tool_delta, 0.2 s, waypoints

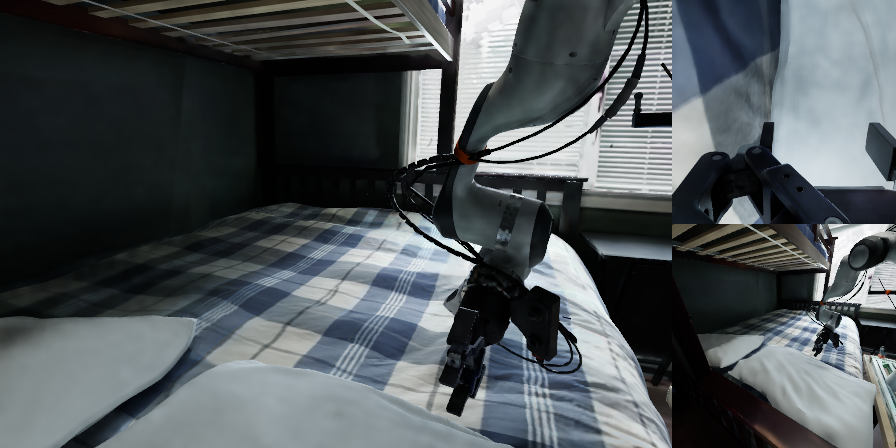R 155 346 500, -50 48 -72, -28 -88 -39, 66. Camera 454, 0 21 98, 100 0 0

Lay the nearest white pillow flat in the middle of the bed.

R499490504501500500501
